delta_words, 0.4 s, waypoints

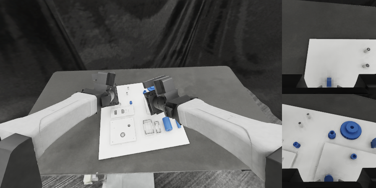R 55 507 301, -28 73 62, 91 0 41, 36. L -162 516 344, -13 74 66, 98 1 18, 30. Camera 544, -2 79 61, 100 2 0

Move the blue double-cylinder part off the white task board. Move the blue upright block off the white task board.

R left 4 up 9 away 7 tipaway 1 cw 1 tipleft 1 open 1 L left 2 up 4 away 11 tipaway 2 tipright 1
